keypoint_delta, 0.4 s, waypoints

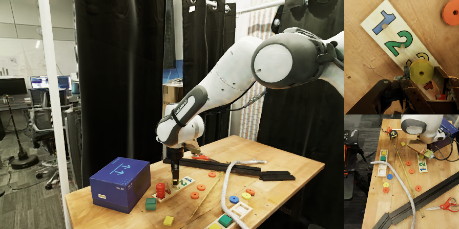R 2 486 746, 0 100 -1, 3 -1 -100, 35. Camera 537, -1 24 97, 100 2 0

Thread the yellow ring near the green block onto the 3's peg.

R501497499499500493498500507
